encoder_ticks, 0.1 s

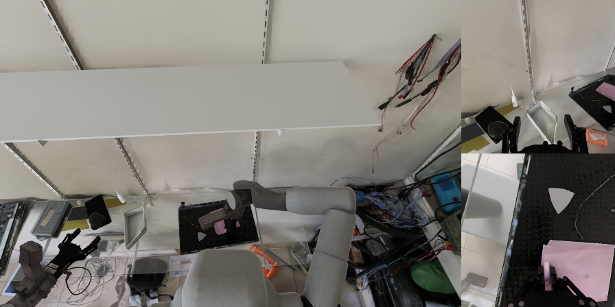R joints 110 25 -119 -103 51 37 48, 347 -20 18, -7 19 -98, 95 33 0, 9. L joints 63 29 -93 -126 -63 35 -59, 259 441 255, 89 -36 -28, -38 -92 0, 70. Camera -56 -5 1047, 62 -4 -78, -6 -100 0
3296,2333,694,877,2630,2473,2592,9,2766,2374,992,611,1335,2448,1375,70

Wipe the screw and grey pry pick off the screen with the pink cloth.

3281,2275,717,903,2646,2485,2588,0,2766,2374,992,611,1335,2448,1375,70
